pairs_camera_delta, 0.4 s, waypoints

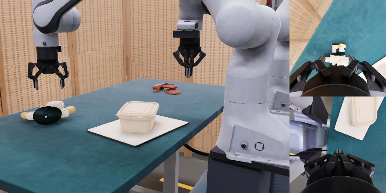R 167 -92 1154, -1 98 22, -94 -8 32, 1. L -363 -34 1157, 0 98 21, 99 -3 14, 84. Camera 340, 0 -97 -22

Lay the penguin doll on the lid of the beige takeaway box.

R: position x=+0 y=+0 z=+0 rotation rx=+0.0 ry=+0.1 rz=+0.0 grip=-1 | L: position x=+4 y=+85 z=+20 rotation rx=+0.4 ry=-1.7 rz=-0.4
